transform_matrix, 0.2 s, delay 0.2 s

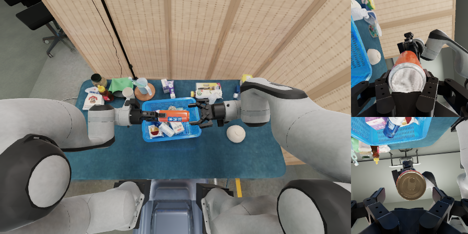R 397 -58 281, -9 98 -19, -99 -8 9, 85. L 381 67 267, 6 -100 0, -17 -1 99, 53. Camera 134 -1 871, 38 2 -92, 6 -100 1
right matrix: -0.071 -0.993 -0.091 0.397 -0.193 -0.076 0.978 -0.058 -0.979 0.087 -0.187 0.281; gripper: 0.085
left matrix: 0.983 -0.171 0.061 0.381 0.061 -0.007 -0.998 0.067 0.171 0.985 0.004 0.267; gripper: 0.053

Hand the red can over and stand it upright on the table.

right matrix: -0.076 -0.994 -0.078 0.390 -0.221 -0.060 0.973 -0.027 -0.972 0.091 -0.215 0.270
left matrix: 0.983 -0.172 0.063 0.380 0.062 -0.012 -0.998 0.067 0.172 0.985 -0.001 0.267
